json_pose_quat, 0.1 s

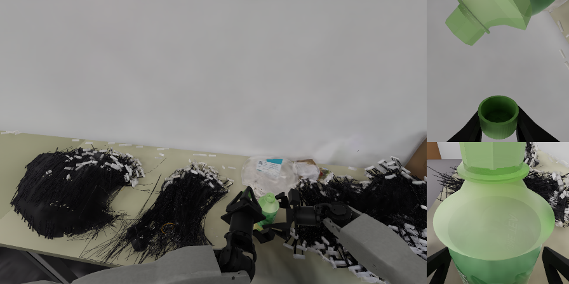R 562 -116 114, 20 95 -25, 98 -21 1, 89. L 554 -34 234, 98 -22 -4, 11 64 -76, 31. Base. Camera 153 59 729, 79 0 -61, 1 -100 0
{"right": {"position": [0.562, -0.116, 0.114], "rotation": [0.383, -0.614, -0.500, -0.476], "gripper": 0.089}, "left": {"position": [0.554, -0.034, 0.234], "rotation": [0.595, -0.228, 0.682, -0.358], "gripper": 0.031}, "base": [0.000, 0.000, 0.000]}

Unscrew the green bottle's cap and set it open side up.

{"right": {"position": [0.559, -0.119, 0.115], "rotation": [0.385, -0.614, -0.500, -0.473], "gripper": 0.090}, "left": {"position": [0.553, -0.030, 0.222], "rotation": [0.542, -0.293, 0.669, -0.416], "gripper": 0.000}}
